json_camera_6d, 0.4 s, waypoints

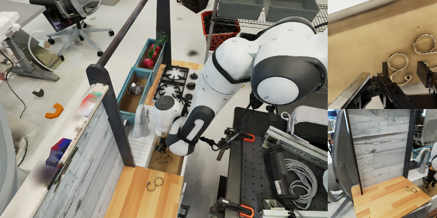R 11 178 1012, 3 59 81, -49 72 -50, 48. Camera 945, 0 -64 -77
{"arm": {"position": [0.011, 0.178, 1.012], "rotation": [0.873, 0.382, -0.305, -0.488, 0.716, -0.500], "gripper": 0.048}}

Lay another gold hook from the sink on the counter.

{"arm": {"position": [0.012, 0.195, 1.041], "rotation": [0.874, 0.380, -0.301, -0.484, 0.721, -0.495], "gripper": 0.048}}
